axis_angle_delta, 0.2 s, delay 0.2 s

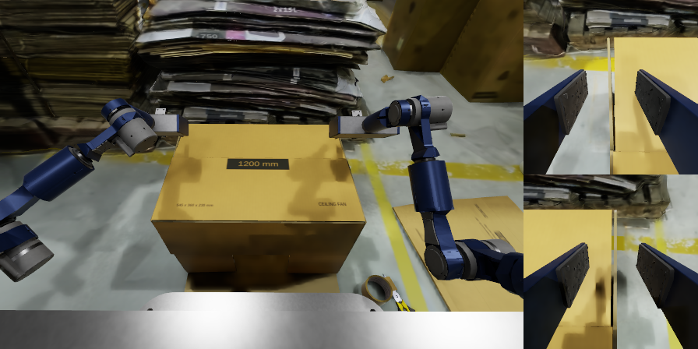R 732 -264 416, 68 0 -73, 0 -100 -1, 47. L 734 282 419, 68 0 -73, 0 -100 0, 47. Base. Camera 117 1 924, 66 0 -75, 0 -100 0

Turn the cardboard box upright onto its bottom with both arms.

right position: 1.9 -0.5 -2.3; rotation: -0.73 0.56 -0.40 1.0; gripper: 4.7
left position: 1.7 0.1 -2.4; rotation: 0.20 0.22 0.95 0.5; gripper: 4.7
